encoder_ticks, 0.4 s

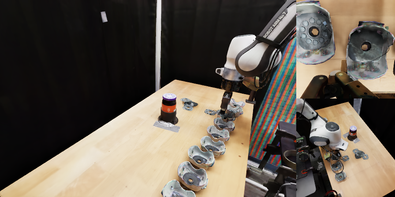R joints -1 13 -8 -146 7 159 -21, 444 -76 57, -1 1 -100, -9 100 1, 68. Camera 338 646 442, 57 -68 -46, -77 -64 0
2041,2190,1955,384,2127,3855,1811,68

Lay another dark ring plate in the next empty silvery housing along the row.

1991,2254,1981,546,2101,3763,1533,67
